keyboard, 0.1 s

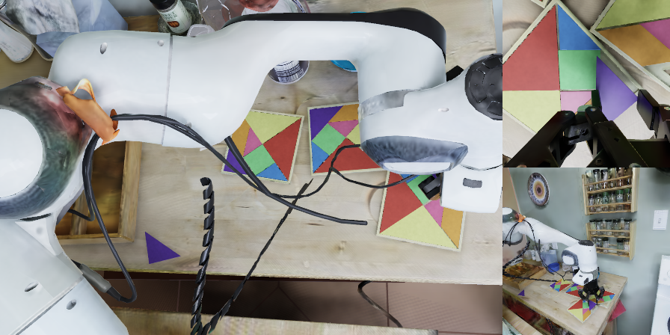R 136 819 219, 2 100 1, 85 -2 53, 41. Camera 856, -22 93 30, 97 23 0

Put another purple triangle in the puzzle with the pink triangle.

> x10
